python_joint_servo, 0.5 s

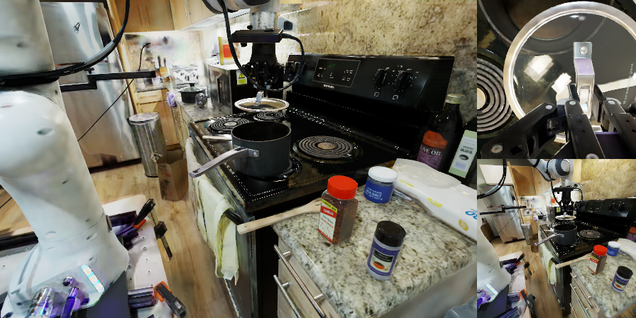R joints 10 6 7 -108 1 112 -20, 554 173 210, -4 2 -100, -61 79 4, 18. Camera 138 -474 361, 39 80 -45, 88 -46 -6
arm.servo_j([0.176, 0.098, 0.116, -1.880, 0.019, 1.958, -0.355])
arm.gripper.move(0.018)

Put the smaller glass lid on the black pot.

arm.servo_j([0.131, -0.118, 0.067, -2.119, 0.011, 2.015, -0.441])
arm.gripper.move(0.000)
